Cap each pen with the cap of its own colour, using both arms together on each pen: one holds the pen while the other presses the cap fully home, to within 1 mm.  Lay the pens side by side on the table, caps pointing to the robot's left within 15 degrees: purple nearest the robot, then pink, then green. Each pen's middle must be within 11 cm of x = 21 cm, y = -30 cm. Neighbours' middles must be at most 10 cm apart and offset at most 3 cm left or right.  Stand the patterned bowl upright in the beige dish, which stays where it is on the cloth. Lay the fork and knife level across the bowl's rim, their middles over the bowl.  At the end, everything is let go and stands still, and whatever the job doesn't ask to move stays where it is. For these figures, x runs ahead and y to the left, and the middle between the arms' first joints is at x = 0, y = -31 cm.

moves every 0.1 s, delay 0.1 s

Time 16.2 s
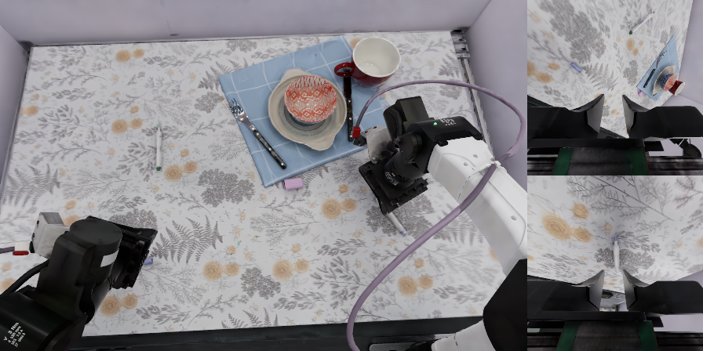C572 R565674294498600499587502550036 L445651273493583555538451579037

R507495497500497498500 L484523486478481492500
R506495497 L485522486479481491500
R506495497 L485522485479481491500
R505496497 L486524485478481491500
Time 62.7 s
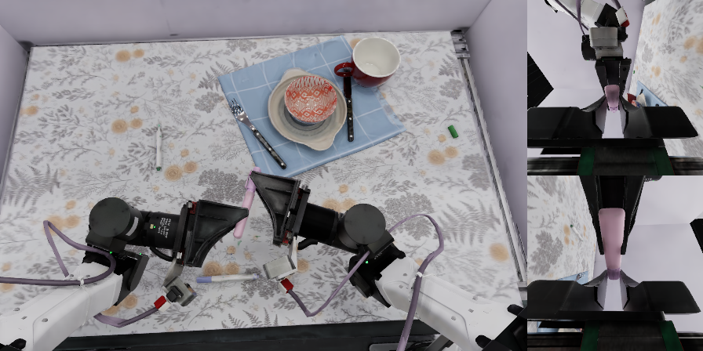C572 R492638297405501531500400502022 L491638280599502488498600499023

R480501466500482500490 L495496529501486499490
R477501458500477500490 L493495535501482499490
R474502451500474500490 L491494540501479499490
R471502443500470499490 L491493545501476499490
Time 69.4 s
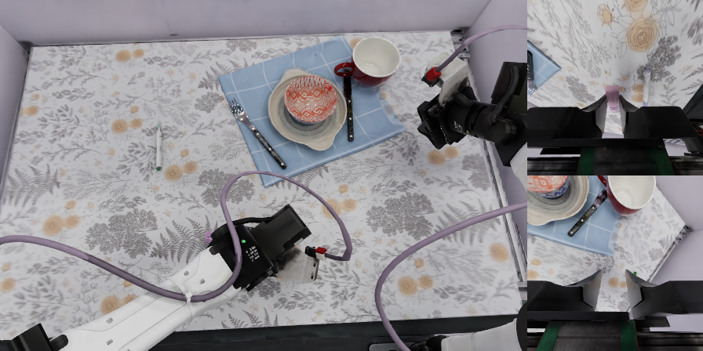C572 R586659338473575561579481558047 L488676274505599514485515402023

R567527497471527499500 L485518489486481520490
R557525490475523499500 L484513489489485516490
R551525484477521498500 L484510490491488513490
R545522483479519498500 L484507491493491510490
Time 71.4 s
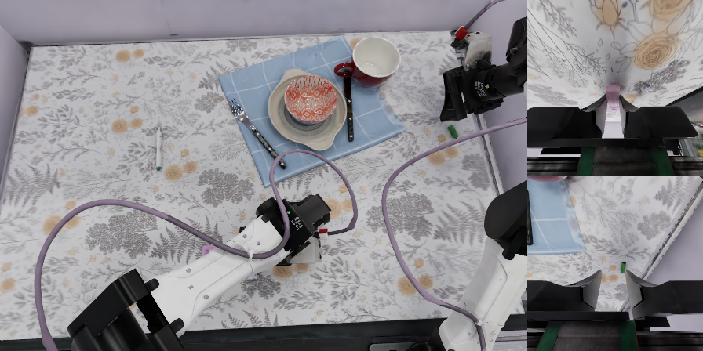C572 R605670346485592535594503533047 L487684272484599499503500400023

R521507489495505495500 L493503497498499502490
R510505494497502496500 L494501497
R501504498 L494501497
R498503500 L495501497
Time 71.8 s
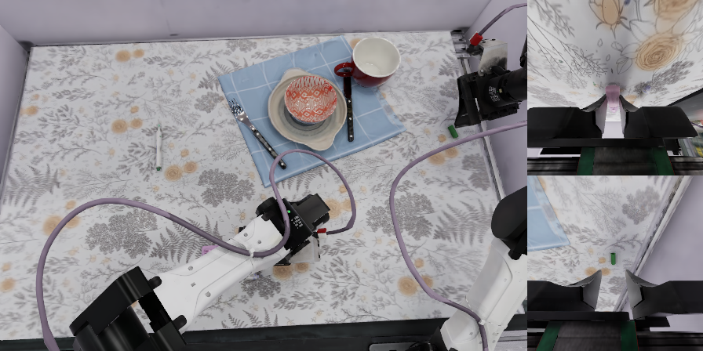C572 R612671343491594532596500528047 L486685272483599499504499400023

R497502501 L495501497
R496502501 L495501497
R496502501 L495501497
R496502501 L495501497
R497502501 L495501497
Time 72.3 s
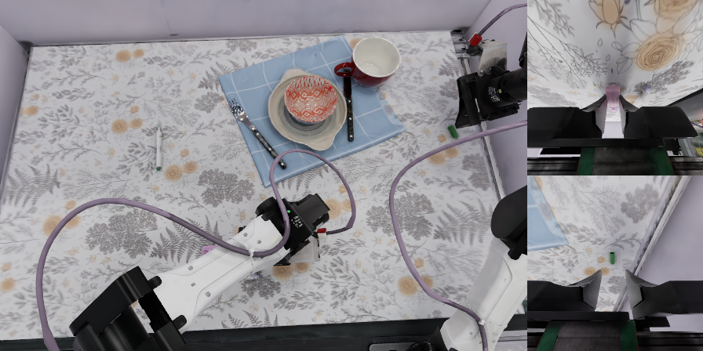C572 R612671343491594532596499528047 L486685272483599499504499400023

R498501501 L495501497
L495501497
L495501497
R500498502 L495501497
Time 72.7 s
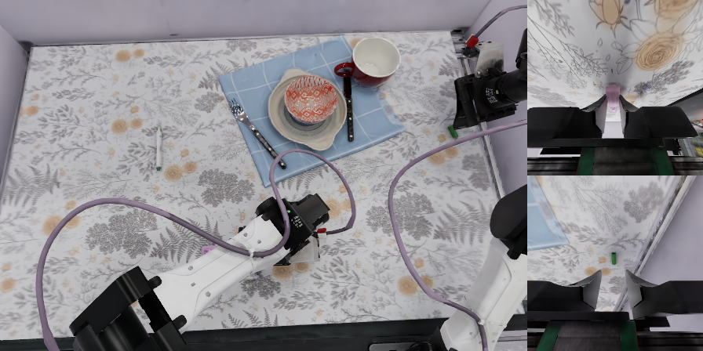C572 R611672342491595531596500529047 L486685272483599499504499400023

R500498502 L495501497
R500498502 L495501497
R500498501 L495501497
R500498501 L495501497
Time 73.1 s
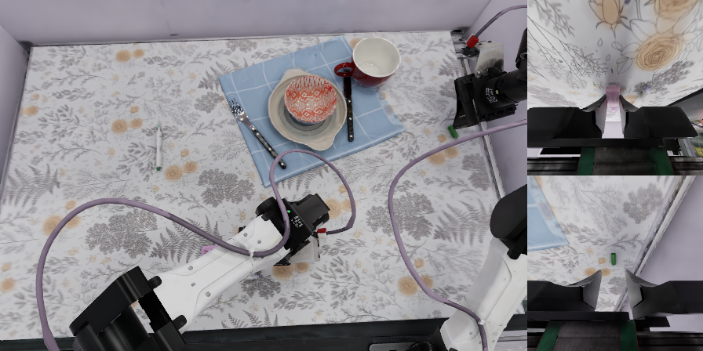C572 R611672343491595531596500529047 L486685272483599499504499400022

R500498501 L495501497
R500498501 L495501497499500502516
R500498501 L495501497499500502516
R500498500 L495501497499499502515
R500498500 L497501497
R501498500 L497501496
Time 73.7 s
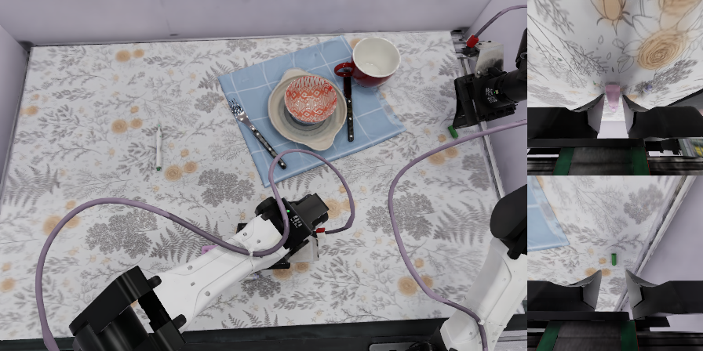C572 R611672343491594531596500529047 L486685272482598499504499400037

L498501497
R500498500 L499501498
L500495498
L500490499
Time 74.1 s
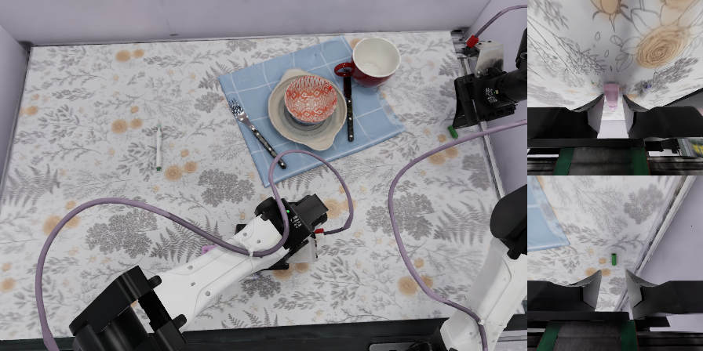C572 R611672343491594531596500529047 L485685272481598498505499400037

R500498500 L501481499500499499500
L504473501
L503465508503491495500
L504458515506484493500
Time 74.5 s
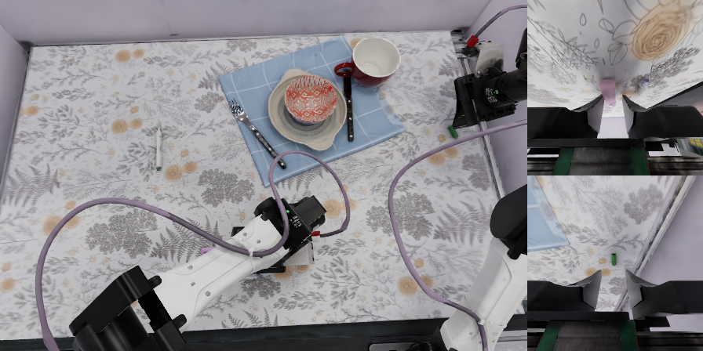C572 R611672343491594531596500529047 L482683269477597494507496400037

R501498500 L497458527508477491500
L490459535510474490500
L486465540510473489500
L484471542511473490500
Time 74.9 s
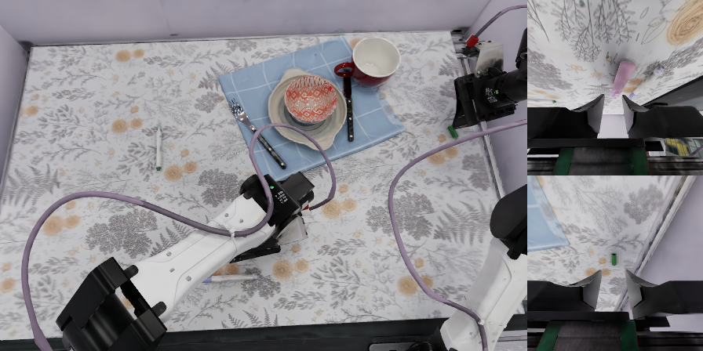C572 R611672343491594531596500529047 L477677277481598493531499405037

L486476543511474490500
L487478544512475490500
L488480546513475490500
L488482548513475490500
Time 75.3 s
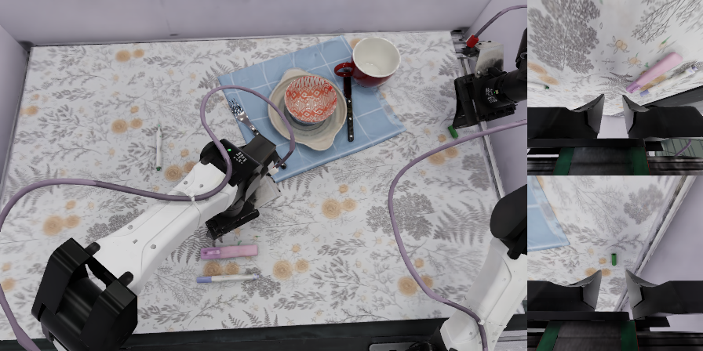C572 R611672343491594531596500529047 L467675286485599493556502417037

L489484551514474490500
L489487552514474490500
L488490553513474491500
L487494552512474491500
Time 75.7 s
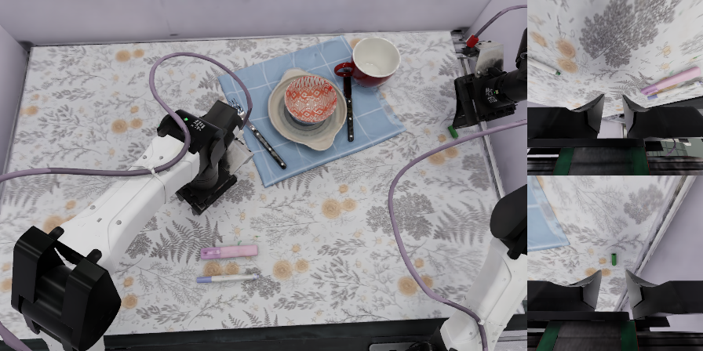C572 R611672343491594531596500529047 L459672297491600497576505436037

L487494553512474492500
L486493553513474492500
L486492554513474492500
L485491554513474493500
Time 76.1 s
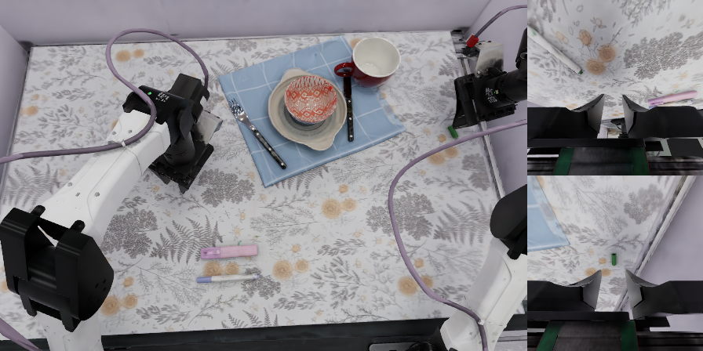C572 R611672343491594531596500529047 L450674308495600501591505459037

L484491554513474493500
L485491550512475494500
L490491538510482495500
L493490533509485496500
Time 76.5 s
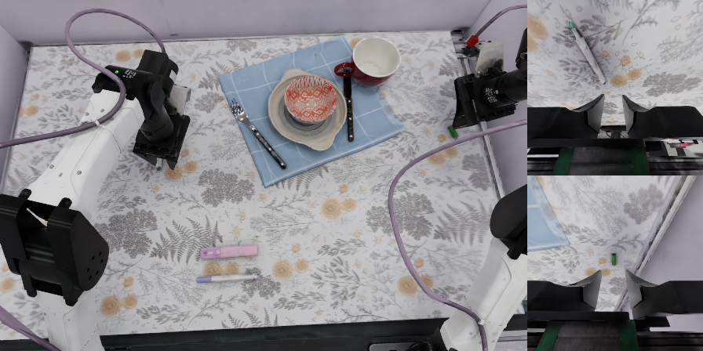C572 R611672343491594531596500529047 L442674321497600507599504484037

L495489529508487496500
L496489530509488496500
L496489528509489496500
L496489525508491497500
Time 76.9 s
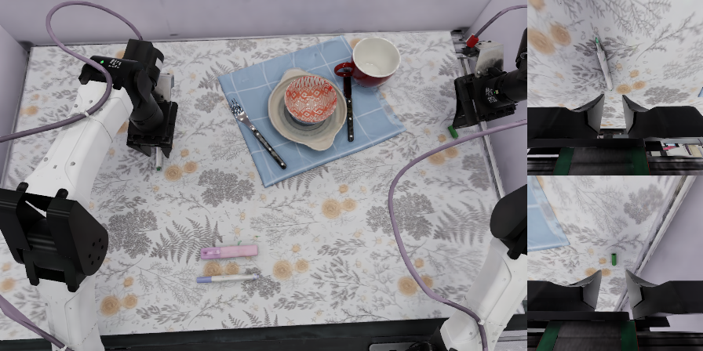C572 R611672343491594531596500529047 L440675325498600509600502496037

L496489524508492498500
L498489523508494498500
L498489521507495498500
L498489520507496498500
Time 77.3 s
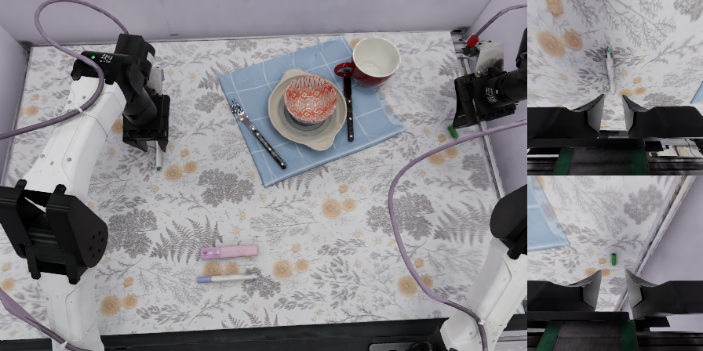C572 R611672343491594532596500529047 L438675328498600510600501504037

L497489521507496498500
L498489518507497499500
L501489516507498499500
L503489514507499499500
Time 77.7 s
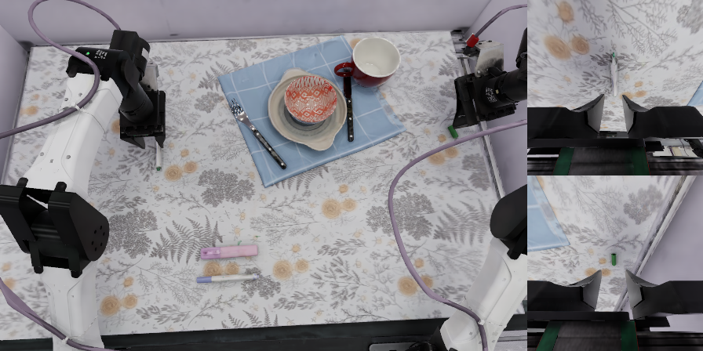C572 R611672343491594532596500529047 L436675330498600510600501507037

L503488513507500499500
L503488514507500499500
L503488514507501499500
L503490513507500499500
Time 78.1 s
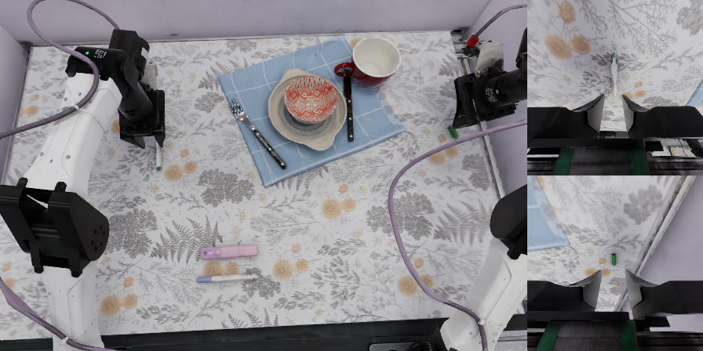C572 R611672343491594532596500529047 L436674331499599512600500508037

L502494508505501499500
L501498505
L501498504
L501498502
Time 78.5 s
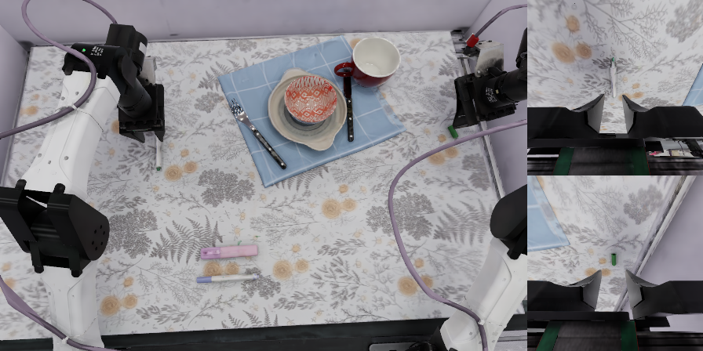C572 R611672343491594532596500529047 L437673333499599515600500508037

hold
hold
L499498499
L499497499
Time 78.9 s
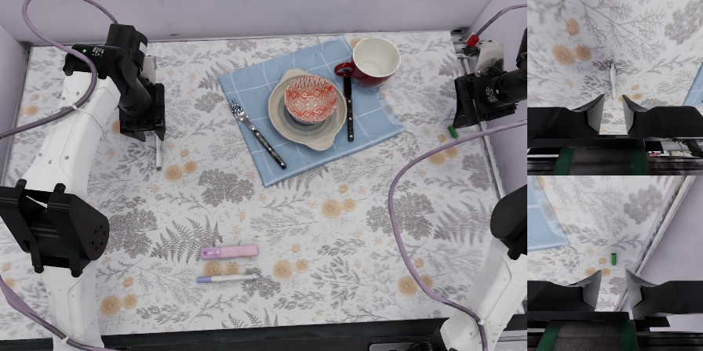C572 R611672343491594532596500529047 L437673333499599515600499508037

L500496499
L500495500
L500495500
L499494501
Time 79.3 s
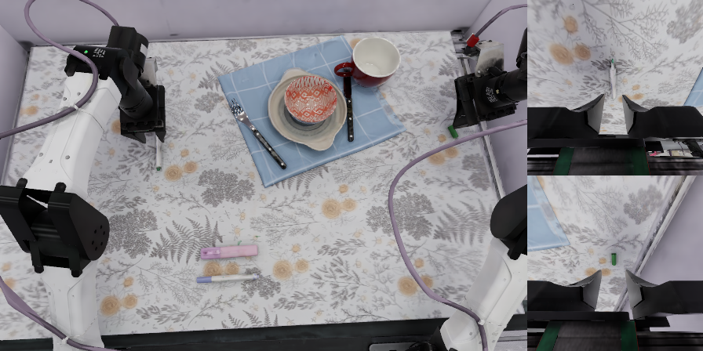C572 R611672343491594532596500529047 L437674333499599514600500508037

L500494501
L500495501
L500498500
hold
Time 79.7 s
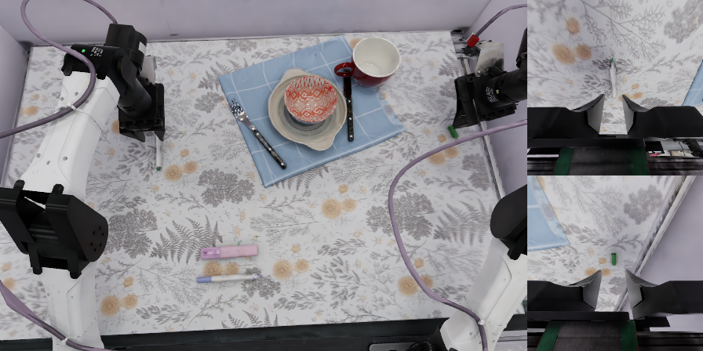C572 R611672343491594532596500529047 L437672333499599516600499508037

hold
hold
R500506500500500500489 L500506500
R500512499500499500489 L500512499
R500520499500499500492 L500520499
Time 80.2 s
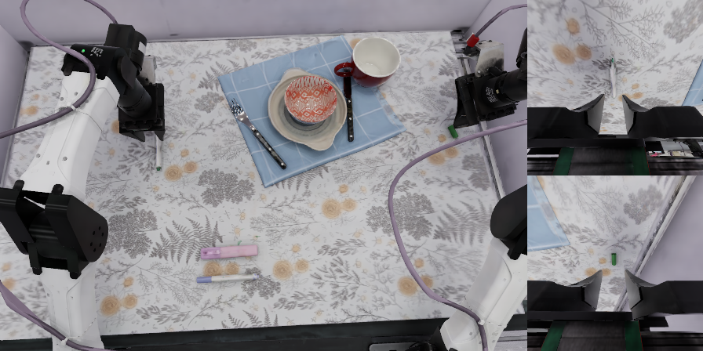C572 R611672343491594532596500529037 L437673333499599515600499507037

R500526499 L501523500
R500527501 L501522503
R500525503 L501518505
R501518503 L501512505
